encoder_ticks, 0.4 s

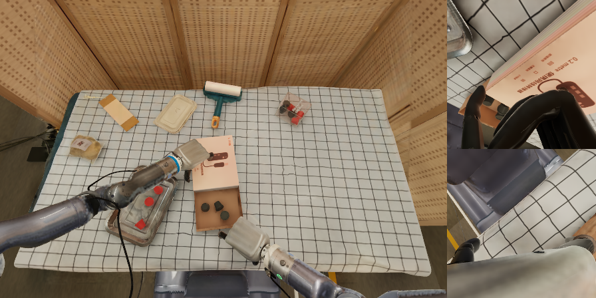R joints 45 -78 3 -121 -49 39 -63, 219 -71 75, -34 12 -93, 61 78 -12, 106, tips -3 66 143, -4 160 140, -23 81 103, -33 82 79, -50 83 72. L joints -61 -90 -27 -68 36 7 63, 464 73 64, -33 -27 -90, 79 -61 -11, 96, tips 23 68 139, 31 152 143, 35 78 87, 45 82 70, 57 85 57. Camera 265 -19 748, 37 1 -93, 2 -100 0
2563,1161,2079,675,1489,2493,1329,106,-3,66,143,-4,160,140,-23,81,103,-33,82,79,-50,83,72,1358,1020,1740,1275,2461,2127,2760,96,23,68,139,31,152,143,35,78,87,45,82,70,57,85,57

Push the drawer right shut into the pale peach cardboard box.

2561,1131,2072,698,1486,2500,1324,106,-3,66,143,-4,161,140,-23,81,103,-33,82,79,-50,83,72,1365,1009,1732,1283,2472,2123,2763,103,23,68,139,32,152,143,35,78,87,45,82,70,57,85,57
